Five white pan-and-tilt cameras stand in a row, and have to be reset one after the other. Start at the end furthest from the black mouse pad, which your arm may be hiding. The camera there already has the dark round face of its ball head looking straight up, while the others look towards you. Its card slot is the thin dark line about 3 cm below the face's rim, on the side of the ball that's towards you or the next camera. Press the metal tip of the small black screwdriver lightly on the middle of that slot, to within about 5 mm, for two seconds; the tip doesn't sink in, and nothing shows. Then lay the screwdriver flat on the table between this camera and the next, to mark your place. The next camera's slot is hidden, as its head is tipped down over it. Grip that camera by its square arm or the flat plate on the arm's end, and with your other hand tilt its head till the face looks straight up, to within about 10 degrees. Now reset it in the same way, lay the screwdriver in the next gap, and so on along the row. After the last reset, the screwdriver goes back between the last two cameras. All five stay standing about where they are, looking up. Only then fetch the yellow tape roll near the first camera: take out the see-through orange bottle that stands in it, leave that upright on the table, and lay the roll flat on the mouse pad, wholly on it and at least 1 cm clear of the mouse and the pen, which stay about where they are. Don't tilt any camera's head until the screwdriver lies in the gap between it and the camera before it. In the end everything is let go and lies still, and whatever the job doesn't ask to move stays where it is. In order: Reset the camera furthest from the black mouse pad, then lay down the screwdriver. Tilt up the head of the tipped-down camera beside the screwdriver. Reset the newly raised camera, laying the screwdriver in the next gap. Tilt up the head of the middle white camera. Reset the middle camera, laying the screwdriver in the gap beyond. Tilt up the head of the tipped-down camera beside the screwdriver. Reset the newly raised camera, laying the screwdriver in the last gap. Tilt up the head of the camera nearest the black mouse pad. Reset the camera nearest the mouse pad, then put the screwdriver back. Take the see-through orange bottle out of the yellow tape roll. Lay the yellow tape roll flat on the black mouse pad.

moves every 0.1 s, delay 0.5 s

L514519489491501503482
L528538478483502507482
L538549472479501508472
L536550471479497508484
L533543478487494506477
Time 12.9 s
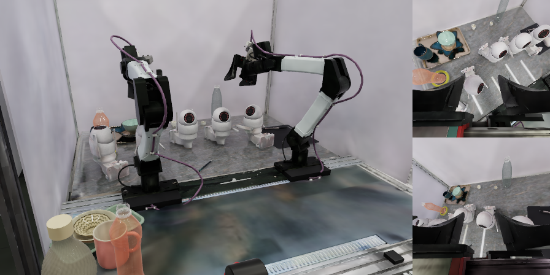C522 R529569601443528577581536547086 L443576555520545587598490483086

L536538486494493504487
L542536488502495501486
L546529493510496498494
L549522496518497493495
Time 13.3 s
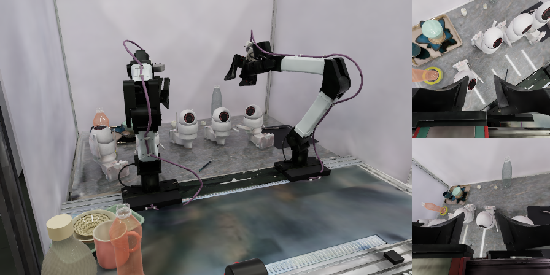C522 R529569601443528577581536547086 L458590548523562575597494475052

L550516498522497489500
L560516494522505485500
L570516490520512483500
L555526497515510486500
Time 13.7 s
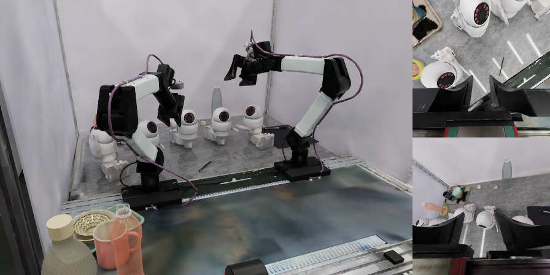C522 R529569601443528577581536547086 L474606538525568569595498468037

L538535505510505490500
L517533515506497493500
L511527517505496495500
L509516517504496494500
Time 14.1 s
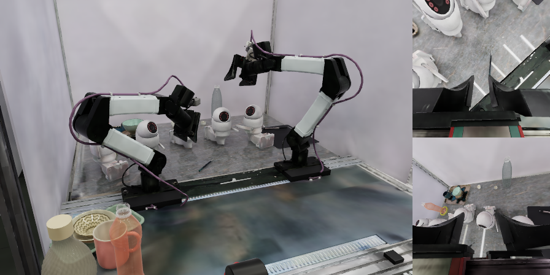C522 R529569601443528577581536547086 L490617531538557573589498455036

L507512516504496494500
L506505514505496494500
L508500512505498494500
L506501510504498496500
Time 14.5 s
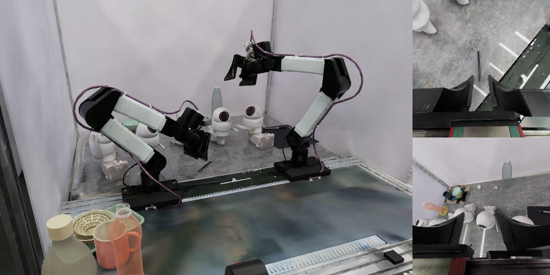C522 R529569601443528577581536547086 L496636529541559570586501449036

L502505508502498498500
L500504506
L499501505
L497501502
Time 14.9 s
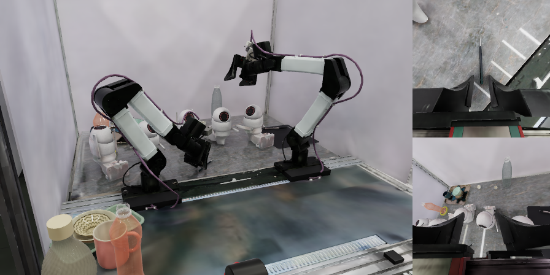C522 R529569601443528577581536547086 L495642531539560570587502450036

L497501502
L497501502
L497501502
L497501502
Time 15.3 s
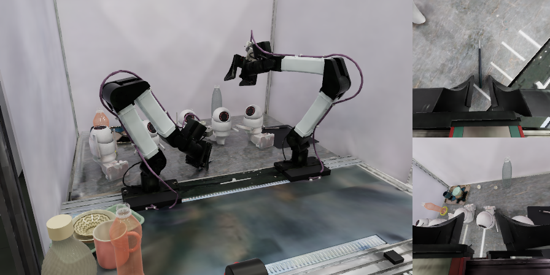C522 R529569601443528577581536547086 L496643532539558571587501451036

L497501501
L498501500
hold
hold
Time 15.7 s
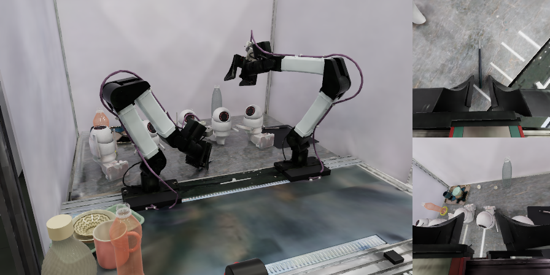C522 R529569601443528577581536547086 L496643532539558571587501451036

hold
hold
hold
hold
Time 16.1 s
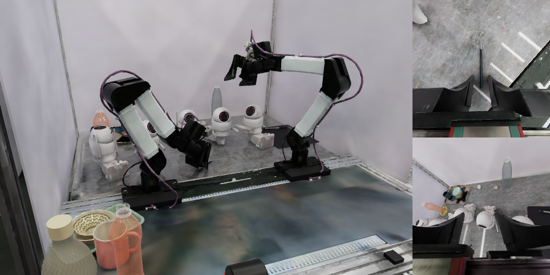C522 R529569601443528577581536547086 L496643533539558572588500452036

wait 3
L499501500500500501464
L499501500500500501464
L499501500500500501477
L499501500500500501494
L499501500500500501494
L499501500500500501494
L493493499496496503494
L487484498492493505494
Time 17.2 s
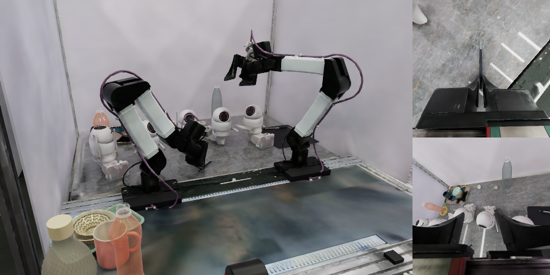C522 R529569601443528577581536547086 L496643533539557572588500452007

L481473501487483503494
L480463506485475497494
L481461511486469492494
L481465512487467490494
L481470512488466490494
L483470514490466489494
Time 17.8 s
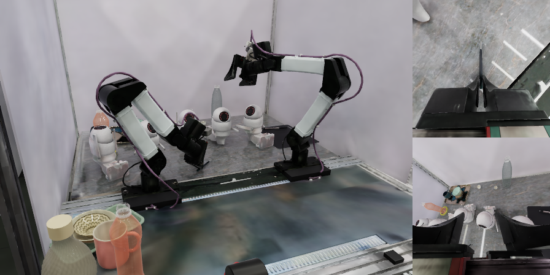C522 R529569601443528577581536547086 L492641532533563571590503456007

L483470516492466489494
L483470516494466489494
L482468515496466490494
L481467515497466490494
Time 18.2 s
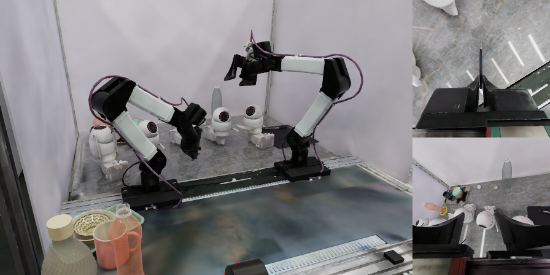C522 R529569601443528577581536547086 L486631536514571569599495484007

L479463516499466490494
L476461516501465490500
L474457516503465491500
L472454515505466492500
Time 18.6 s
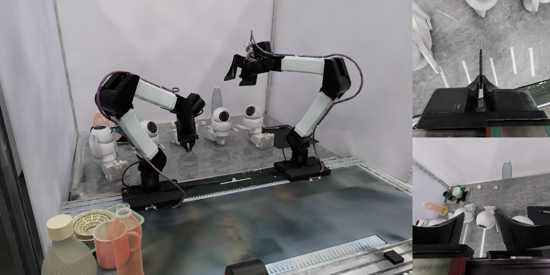C522 R529569601443528577581536547086 L479625540497577564598490517007

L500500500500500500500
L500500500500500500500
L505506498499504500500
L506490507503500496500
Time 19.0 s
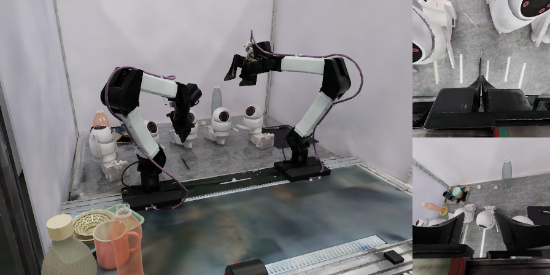C522 R529569601443528577581536547086 L472616545481579559587485547000

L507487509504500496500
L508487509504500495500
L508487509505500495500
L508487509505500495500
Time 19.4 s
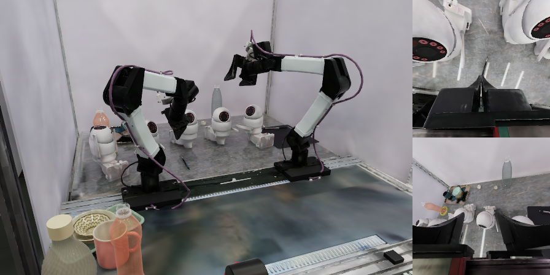C522 R529569601443528577581536547086 L468616544475580555583489554000

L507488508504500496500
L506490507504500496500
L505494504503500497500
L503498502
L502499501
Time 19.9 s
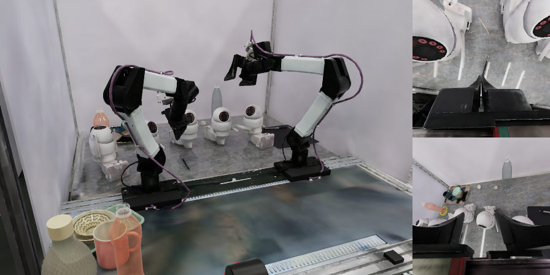C522 R529569601443528577581536547086 L468615544475579555583488554000

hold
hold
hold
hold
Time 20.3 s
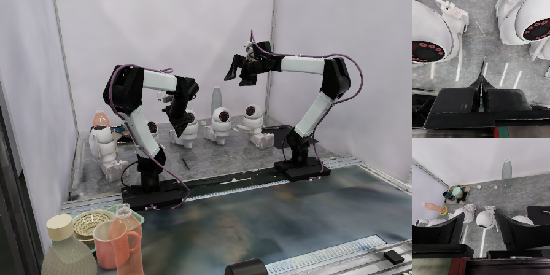C522 R529569601443528577581536547086 L469613546477579557583485554000

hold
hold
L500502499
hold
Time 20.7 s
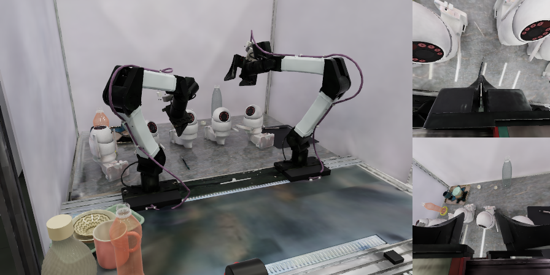C522 R529569601443528577581536547086 L470613546478578558583484553000

hold
L508514498506503507524
L517527498513506513524
L522541492518510518532
L520544491522509520514
L518539494520509515509
L520534495517511511500
L512527500512507507500
L503524503509504506500
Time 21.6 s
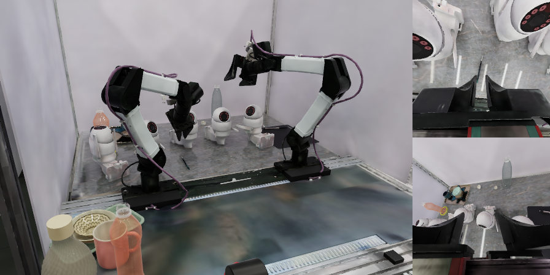C522 R529569601443528577581536547086 L476623542478571566590489542031

L494520505506500505500
L490518505504500506500
L488514503503500507500
L486513501501500508500
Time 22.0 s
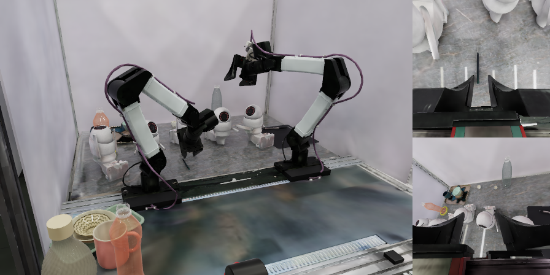C522 R529569601443528577581536547086 L482636537480562576596496528035

L486508501501499508500
L487504501501499507500
L488502501502499507500
L487502501502499507500
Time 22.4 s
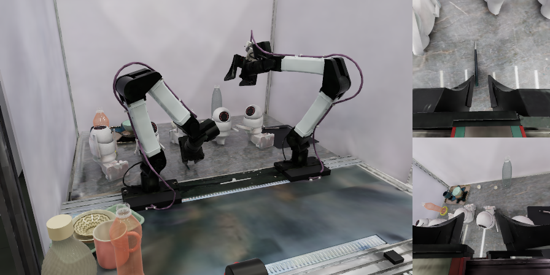C522 R529569601443528577581536547086 L482641538480560577596496528035

L487502501501499507500
L487502500501499507500
L489501500501499506500
L492501500501499505500
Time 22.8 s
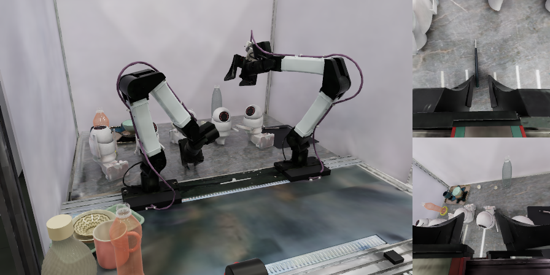C522 R529569601443528577581536547086 L481643538480560577596497527035

L494501500500499503500
L497501499
L498501499
L499501498
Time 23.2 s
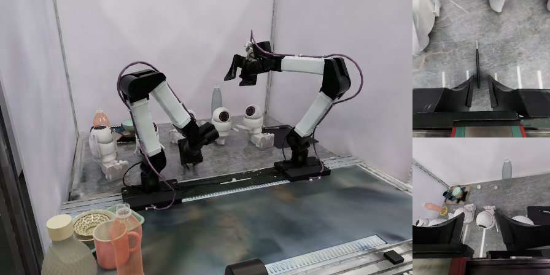C522 R529569601443528577581536547086 L480643538478558578596500528035

L499501498
hold
L499501498
hold
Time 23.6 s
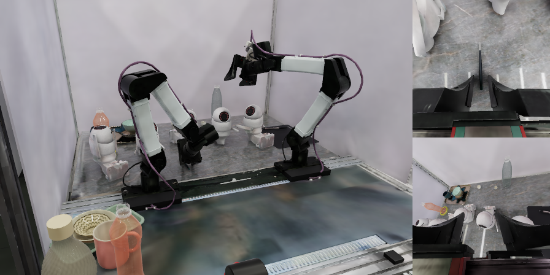C522 R529569601443528577581536547086 L478643538476557578596502529035

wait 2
L499501498
hold
L499501499499501500465
L500500499499501500465
L501501499499501500477
L501501500499501499494
L501501500499501499494
L501501500499501499494
hold
L502501500
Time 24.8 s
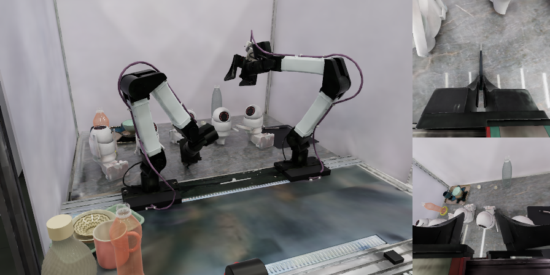C522 R529569601443528577581536547086 L478643538475557578596503529007

L502501500
L502501500
L502501500
L502501500
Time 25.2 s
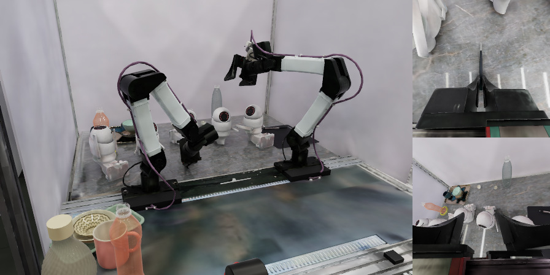C522 R529569601443528577581536547086 L478643538475557578596503528007

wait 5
L495484498498497502494
L488466496495494504494
L482450499494486500494
L478438505496478495494
L475443510498473492494
L473452510498470492494
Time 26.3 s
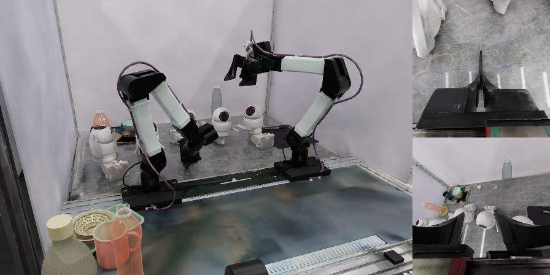C522 R529569601443528577581536547086 L478643538475558578596503528007

L476458513499471490494
L481459517501471489494
L483456521504472488494
L485453523505473488494
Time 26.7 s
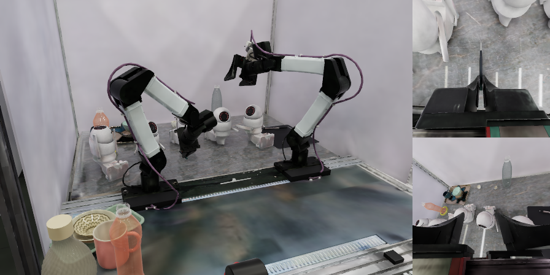C522 R529569601443528577581536547086 L473627540466565568588497547007

L479448521507473489494
L473444518509473490494
L464443509509472492494
L458443502509472493494
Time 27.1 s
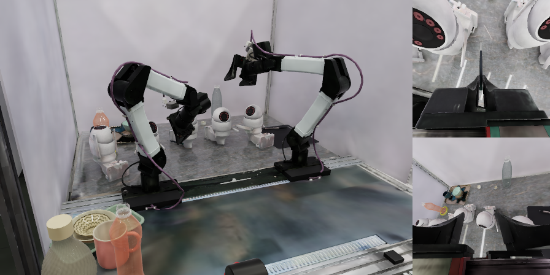C522 R529569601443528577581536547086 L468616546457571556570487570007

L453448493506470495494
L450452486505470495494
L452463479501469495494
L456474475497470496494
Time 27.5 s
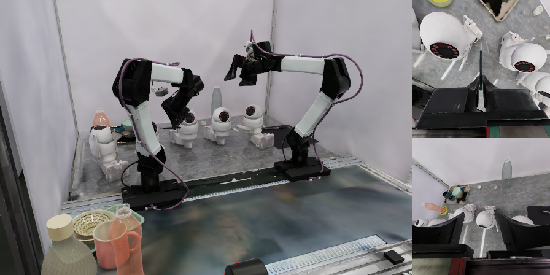C522 R529569601443528577581536547086 L462603552453573550549475583007

L462487474492472496494
L468497476489474497494
L471506479487478498494
L474509481488481500494
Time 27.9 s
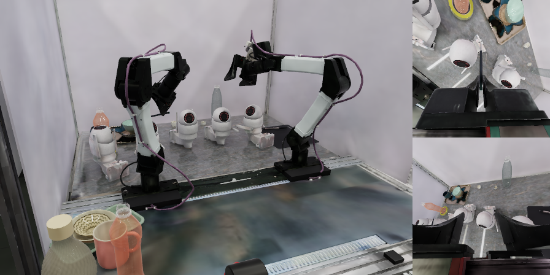C522 R529569601443528577581536547086 L446589550445576535516468593007

L478508484490487501494
L482507486493491502494
L485507485494494503494
L487508484493496504494
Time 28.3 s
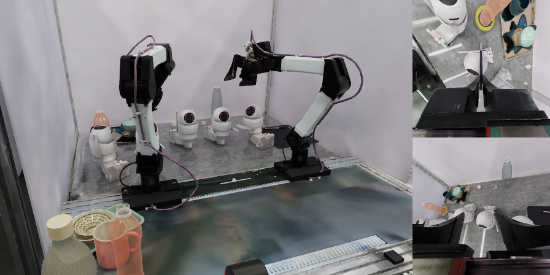C522 R529569601443528577581536547086 L437591545444582511489479597007

L490503488495498504494
L493498492498499504494
L494495495499499504494
L494495495499500504494
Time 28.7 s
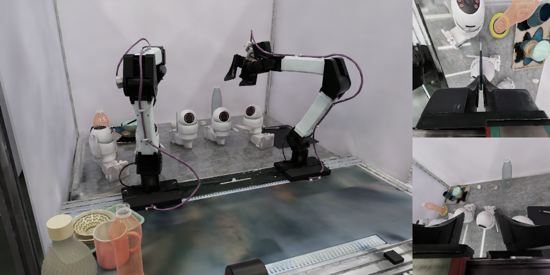C522 R529569601443528577581536547086 L432594542445583500479486597007

L494494496499500504494
L494494496499500504494
L494494497500500504494
L494494497500500504494
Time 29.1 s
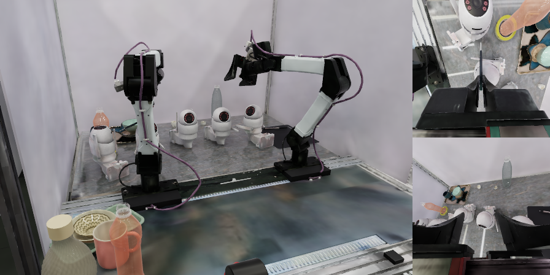C522 R529569601443528577581536547086 L431596540445583496478490597007

L495494498500500504494
L496495498500500503494
L497496499
L498497501
L500497502
L500498502
L501498502
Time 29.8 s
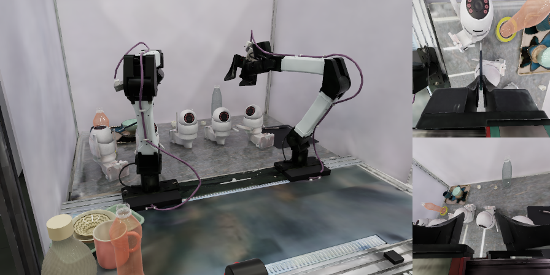C522 R529569601443528577581536547086 L430596539443582495478490597007

L501499502
hold
hold
hold
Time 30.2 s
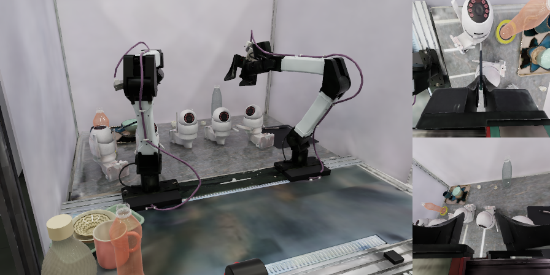C522 R529569601443528577581536547086 L430595539442581495478490597007

hold
L499502500
L497503499
L495504498
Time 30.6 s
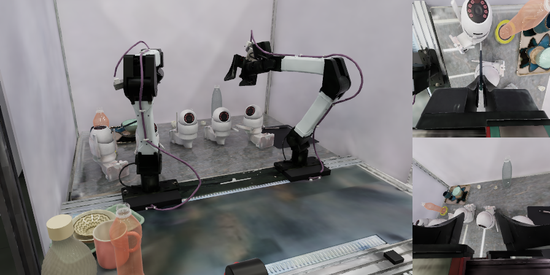C522 R529569601443528577581536547086 L430595539442581496477489597007

L494506497
L494507496
L495509497
L495511497
L495511498
L496510499
L498508500
L499507500
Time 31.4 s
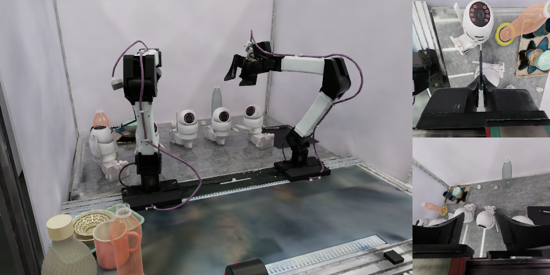C522 R529569601443528577581536547086 L428594538442581495476488596007

L500508500
L500508499
L500508499
L500506500
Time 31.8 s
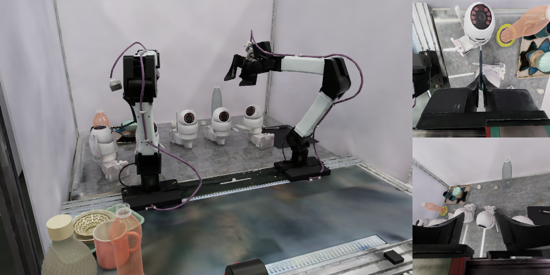C522 R529569601443528577581536547086 L427595537442581495476489596007

L500503501
hold
hold
hold
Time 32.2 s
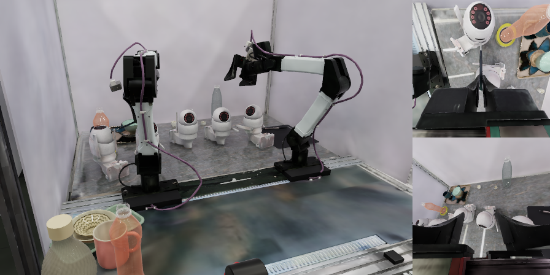C522 R529569601443528577581536547086 L427597537442581495477490597007

hold
hold
L498500499
L495500498
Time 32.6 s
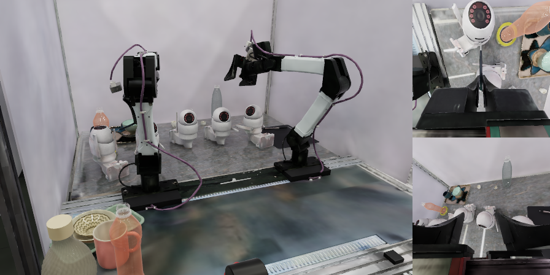C522 R529569601443528577581536547086 L427597537442581495478490597007

L493500498
L493500498
L496500500
hold
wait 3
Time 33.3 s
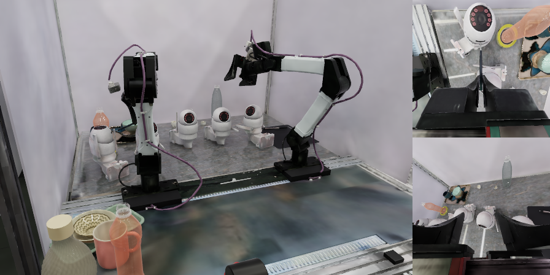C522 R529569601443528577581536547086 L425597536442581495477490597007

hold
hold
hold
hold
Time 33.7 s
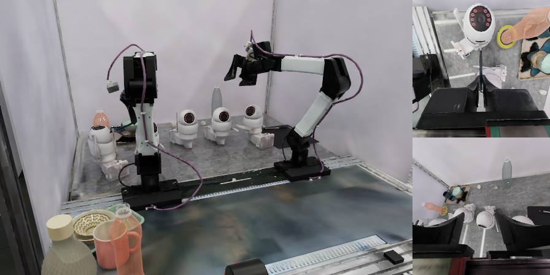C522 R529569601443528577581536547086 L424597536442581495478490597007

hold
hold
hold
hold
